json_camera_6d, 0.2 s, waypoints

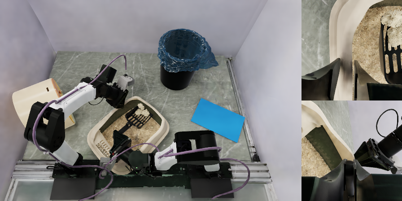R -157 147 858, -78 -53 35, 17 -70 -69, 11. L -146 20 973, 47 22 85, 67 55 -51, 21. Camera 965, 3 -51 -86
{"right": {"position": [-0.157, 0.147, 0.858], "rotation": [-0.608, 0.482, -0.631, 0.166, -0.700, -0.695], "gripper": 0.011}, "left": {"position": [-0.146, 0.020, 0.973], "rotation": [0.580, -0.808, -0.108, 0.665, 0.546, -0.509], "gripper": 0.021}}

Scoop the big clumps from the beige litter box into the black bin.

{"right": {"position": [-0.157, 0.148, 0.859], "rotation": [-0.613, 0.486, -0.623, 0.158, -0.698, -0.699], "gripper": 0.000}, "left": {"position": [-0.150, 0.026, 0.978], "rotation": [0.592, -0.801, -0.088, 0.666, 0.548, -0.505], "gripper": 0.012}}
